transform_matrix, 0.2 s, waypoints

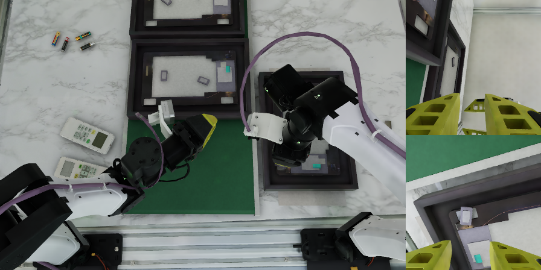R 199 -165 103, -4 7 -100, 95 -29 -5, 31. L 257 -10 131, 62 -77 -16, 9 -13 99, 19. Camera -1 -2 856, 30 2 -95, -2 -100 -3
right matrix: 0.295 0.955 -0.036 0.199 0.954 -0.292 0.069 -0.165 0.055 -0.055 -0.997 0.103; gripper: 0.031
left matrix: 0.782 0.087 0.617 0.257 0.623 -0.133 -0.771 -0.010 0.015 0.987 -0.158 0.131; gripper: 0.019

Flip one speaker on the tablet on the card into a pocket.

right matrix: 0.421 0.907 -0.010 0.187 0.907 -0.421 -0.003 -0.162 -0.007 -0.008 -1.000 0.074; gripper: 0.032
left matrix: 0.776 0.010 0.630 0.260 0.631 -0.019 -0.776 -0.016 0.004 1.000 -0.021 0.166; gripper: 0.020
